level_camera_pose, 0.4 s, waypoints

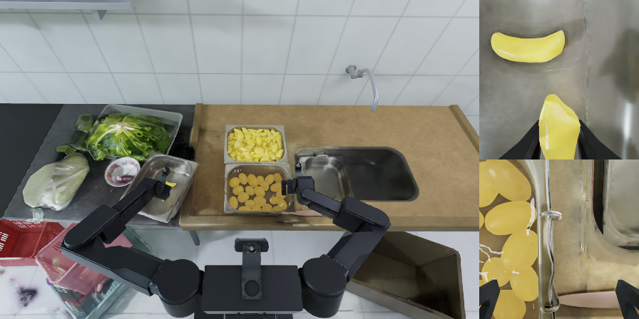R 272 1066 553, 1 95 31, 100 -1 0, 100. L -341 1102 546, 9 97 24, 95 -1 -32, 30. Camera 1352, 1 83 56, 100 -1 0
R568767388501595531600499500100 L415775387509597524595499468030

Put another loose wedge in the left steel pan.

R568767388501595531600499500099 L413782386508597524595500467042
